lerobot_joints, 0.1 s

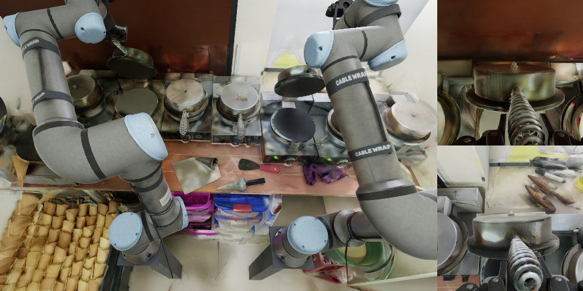R joints -77 -78 -82 -84 85 11, 514 -353 521, 45 0 -89, 0 -100 0, 36. L joints -65 -95 -70 -80 79 23, 640 404 492, 46 0 -89, 0 -100 0, 37. Camera -200 3 1018, 57 0 -82, 2 -100 2
{"right_j1.pos": -77.2, "right_j2.pos": -78.4, "right_j3.pos": -81.9, "right_j4.pos": -83.6, "right_j5.pos": 84.5, "right_j6.pos": 11.2, "right_grip.pos": 41, "left_j1.pos": -64.6, "left_j2.pos": -95.4, "left_j3.pos": -70.2, "left_j4.pos": -79.7, "left_j5.pos": 79.0, "left_j6.pos": 22.7, "left_grip.pos": 42}

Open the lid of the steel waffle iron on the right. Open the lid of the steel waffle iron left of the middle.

{"right_j1.pos": -78.0, "right_j2.pos": -81.9, "right_j3.pos": -78.0, "right_j4.pos": -83.6, "right_j5.pos": 84.8, "right_j6.pos": 10.5, "right_grip.pos": 29, "left_j1.pos": -65.6, "left_j2.pos": -98.9, "left_j3.pos": -65.4, "left_j4.pos": -80.6, "left_j5.pos": 79.0, "left_j6.pos": 21.5, "left_grip.pos": 30}
